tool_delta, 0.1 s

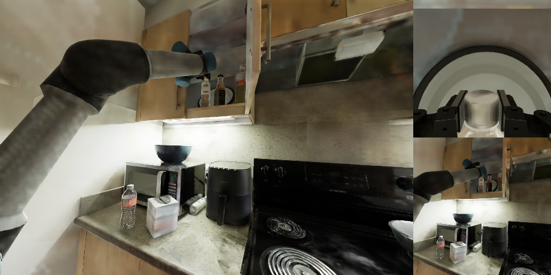R -19 -469 847, 46 0 89, 89 1 -46, 28. Camera 400, 0 -8 100, 100 -4 0

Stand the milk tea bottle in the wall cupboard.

R498500500500500500472
